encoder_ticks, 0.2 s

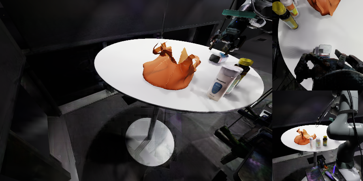R joints -26 27 -1 -111 31 123 47, 549 -187 58, 7 43 -90, 100 -9 3, 86. Camera 289 524 253, 64 -44 -62, -54 -84 4
1753,2359,2031,781,2406,3448,2587,86

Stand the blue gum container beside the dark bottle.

1842,2333,1984,717,2294,3580,2710,86
